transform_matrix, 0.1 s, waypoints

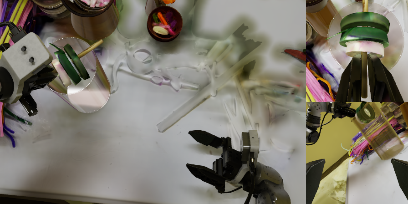R 196 -79 114, 35 90 26, 76 -11 -64, 81. L 318 180 208, 35 -49 -80, -80 -60 2, 7. Camera 166 15 864, 16 -2 -99, 2 -100 2
right matrix: 0.549 0.759 0.350 0.196 -0.423 -0.110 0.900 -0.079 0.721 -0.642 0.261 0.114; gripper: 0.081
left matrix: 0.490 -0.799 0.349 0.318 -0.631 -0.601 -0.491 0.180 0.602 0.021 -0.798 0.208; gripper: 0.007

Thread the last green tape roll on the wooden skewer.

right matrix: 0.552 0.757 0.348 0.197 -0.422 -0.106 0.900 -0.080 0.719 -0.644 0.261 0.114; gripper: 0.082
left matrix: 0.487 -0.802 0.347 0.318 -0.632 -0.598 -0.493 0.179 0.603 0.020 -0.798 0.208; gripper: 0.025
